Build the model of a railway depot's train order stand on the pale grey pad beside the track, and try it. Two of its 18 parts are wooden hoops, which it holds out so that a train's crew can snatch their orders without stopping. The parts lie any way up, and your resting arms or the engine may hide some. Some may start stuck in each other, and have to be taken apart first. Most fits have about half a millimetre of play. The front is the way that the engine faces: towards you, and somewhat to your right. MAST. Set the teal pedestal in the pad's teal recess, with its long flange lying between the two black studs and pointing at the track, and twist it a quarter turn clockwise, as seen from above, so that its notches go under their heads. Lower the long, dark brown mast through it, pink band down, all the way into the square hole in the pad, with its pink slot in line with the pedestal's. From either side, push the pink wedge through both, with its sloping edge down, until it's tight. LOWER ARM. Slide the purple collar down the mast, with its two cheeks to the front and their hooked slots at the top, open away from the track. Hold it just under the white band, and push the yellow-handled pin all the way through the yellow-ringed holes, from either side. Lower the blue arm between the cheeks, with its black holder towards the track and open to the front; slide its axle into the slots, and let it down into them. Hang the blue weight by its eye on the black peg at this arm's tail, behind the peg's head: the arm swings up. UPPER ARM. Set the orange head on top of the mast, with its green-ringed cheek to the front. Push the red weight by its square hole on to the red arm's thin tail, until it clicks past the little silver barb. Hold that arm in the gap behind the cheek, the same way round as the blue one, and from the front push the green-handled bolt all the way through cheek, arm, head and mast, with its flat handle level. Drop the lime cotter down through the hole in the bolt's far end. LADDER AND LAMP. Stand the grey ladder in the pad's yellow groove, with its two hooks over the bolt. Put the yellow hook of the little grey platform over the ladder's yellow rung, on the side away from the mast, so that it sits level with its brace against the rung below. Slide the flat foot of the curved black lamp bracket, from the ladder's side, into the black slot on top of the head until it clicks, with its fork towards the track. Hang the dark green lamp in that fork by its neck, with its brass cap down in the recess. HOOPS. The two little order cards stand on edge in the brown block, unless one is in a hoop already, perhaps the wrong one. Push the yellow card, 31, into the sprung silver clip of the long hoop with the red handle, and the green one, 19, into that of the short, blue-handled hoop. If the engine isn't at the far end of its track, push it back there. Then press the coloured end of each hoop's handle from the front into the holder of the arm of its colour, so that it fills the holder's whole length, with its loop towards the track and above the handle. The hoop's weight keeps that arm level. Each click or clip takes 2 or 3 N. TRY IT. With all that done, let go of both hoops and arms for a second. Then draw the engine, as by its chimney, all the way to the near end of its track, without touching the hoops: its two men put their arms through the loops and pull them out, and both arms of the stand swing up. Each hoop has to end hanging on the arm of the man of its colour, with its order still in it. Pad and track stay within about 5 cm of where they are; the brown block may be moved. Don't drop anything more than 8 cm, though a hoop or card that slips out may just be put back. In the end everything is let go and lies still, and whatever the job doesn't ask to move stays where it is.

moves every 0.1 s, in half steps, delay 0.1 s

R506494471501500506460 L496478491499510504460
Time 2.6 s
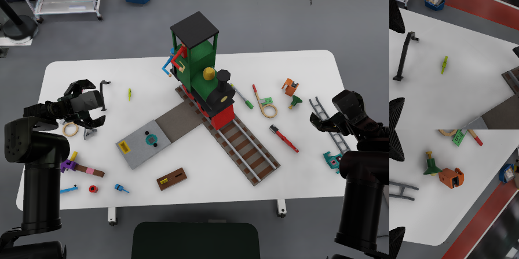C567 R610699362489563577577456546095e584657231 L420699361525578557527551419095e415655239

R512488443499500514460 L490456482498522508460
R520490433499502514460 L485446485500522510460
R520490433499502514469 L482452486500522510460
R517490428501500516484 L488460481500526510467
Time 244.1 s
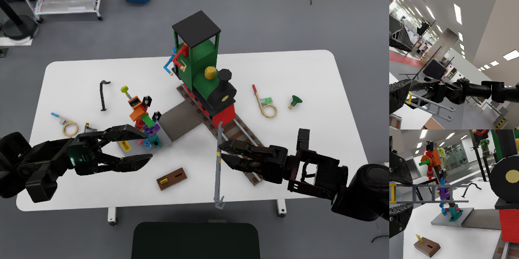C567 R514667305411529534514590458032e625614227 L478638298599495510510577437046e375614233

R435474468491510523490 L530554465515506517500
R440476473492510521490 L527548467515506515500
R446480473492508519490 L523540468514506513500
R457484479493506515490 L517532477510504510500
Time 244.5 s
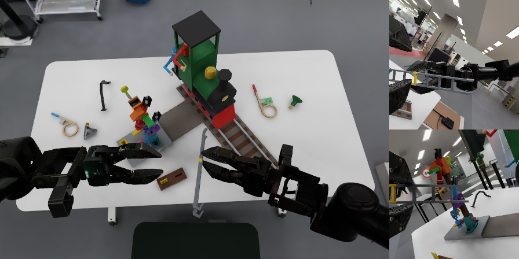C567 R503663300410518539497588453032e624619225 L483649291600507506498584446046e375615233

R475492485496502509490 L511516486505504505500
R489496494 L514508493
L519506496502502502500
L522506494
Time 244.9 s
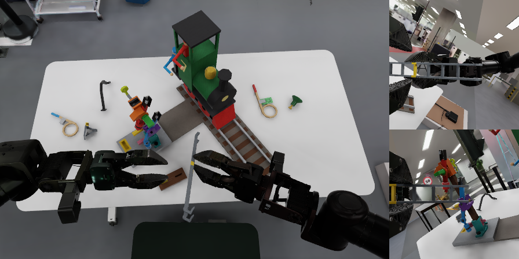C567 R498661297410514540492586451032e623622224 L486653289599510504493586449046e375616233

L520506494
L517506495502502502500
L515506495
L515504495
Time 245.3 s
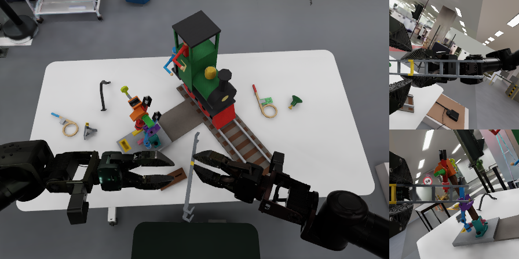C567 R498661297410514540492586451032e623622224 L489654288599512504492586449046e376617233

L515504495
L509502494
Re498508491 L505502495
Re498508491
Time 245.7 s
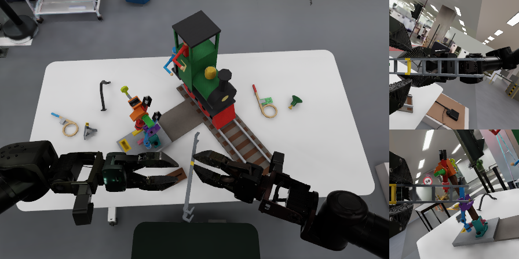C567 R498661297410514540492587451032e622622224 L492655288599512503491586450046e376618234

hold
hold
hold
L511502498502500500500
L521504498
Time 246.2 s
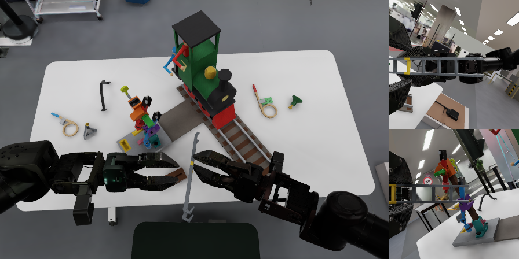C567 R498661297410514540491587451032e622623223 L492655288599512504491586450046e376618234

L523502497500498500500
L519502498
L511500496
L510500500
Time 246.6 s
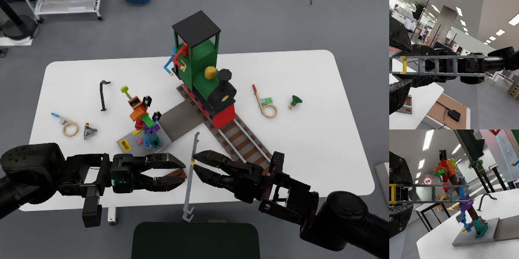C567 R498661297410514540492587451032e622623223 L496656288599512505492586450046e377619234

L512502500
L516502499
L515502499
L509500498
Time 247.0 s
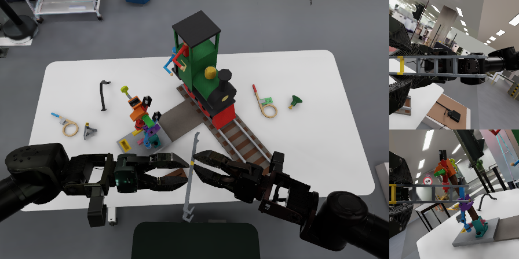C567 R498661297410514540492587451032e622623223 L498656288599512505492586450046e378620235

hold
hold
hold
hold
L500500500500500500460
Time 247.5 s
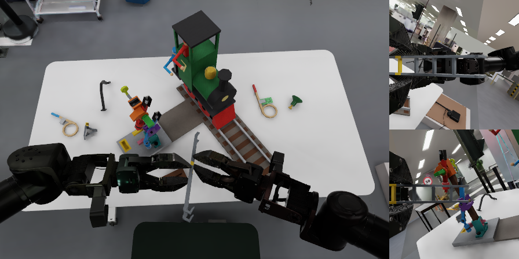C567 R498661297410514540492587451032e622623223 L499656288599512505492586450046e378621235

L500500500500500500460
L500500500500500500462
L500500500500500500470
L500500500500500500470
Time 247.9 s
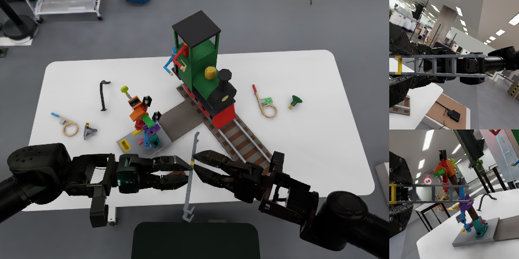C567 R498661297410514540492587451032e622623223 L499656288599512505492586450031e378621235

L500500500500500500470
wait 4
R500500500500500500514
R500500500500500500514
R500500500500500500512
R500500500500500500506
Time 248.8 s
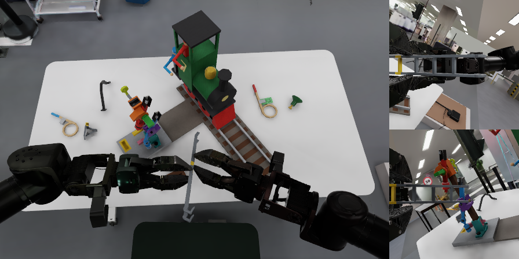C567 R498661297410514540492587451040e622623223 L499656288599512505492586450031e378621235

hold
hold
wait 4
R520496490
R541494482
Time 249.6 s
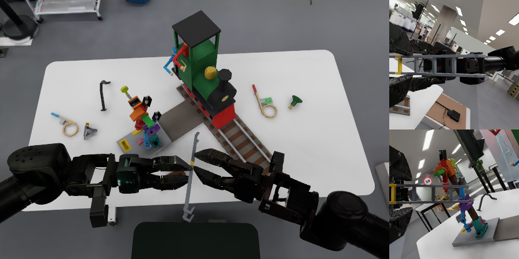C567 R499661297410514540491587451044e623622223 L499656288599512505492586450031e378621235

R562494476
R569494473
R558496477
R531502488 L487482495487496505490
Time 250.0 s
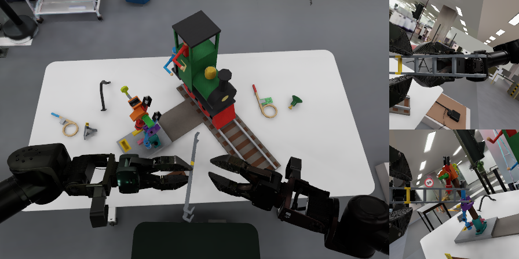C567 R509659292409513540491587451044e627611221 L499656288599512505492586450031e377620234

R509502496 L471466490473494513490
L464454486468492516490
L466456489468492516490
L466454485467494514490
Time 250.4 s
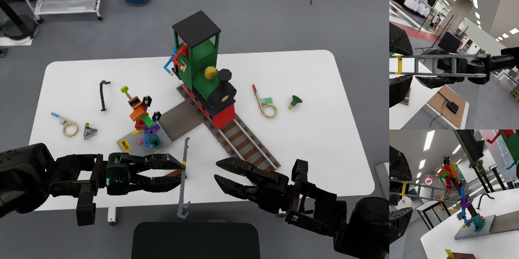C567 R512659291410514540492587451044e629607220 L494650286597522506487574434031e373611230

L464454488469492514490
L463454490468492516490
L461454492468492516490
L455456499469488512490
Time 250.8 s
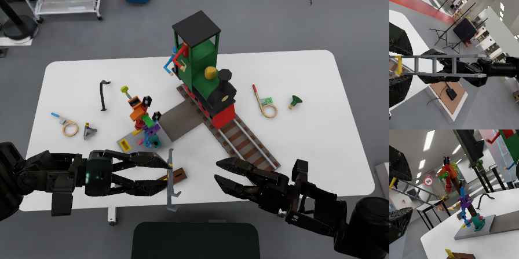C567 R512659291410514540492587451044e629607220 L487642283594534504484554417031e369598222

L448460504469486510490
L440470516474484507490
L435476527479480504490
L448488526483482503490
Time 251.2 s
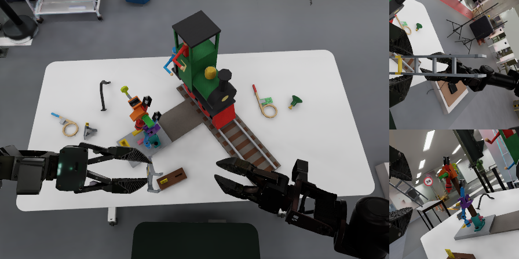C567 R512659291410514540492587451044e629607220 L476635285591540505490534406031e368587215

L449496530490482500490
L443502539495480497490
L435508546495478497490
L459506528495486497490
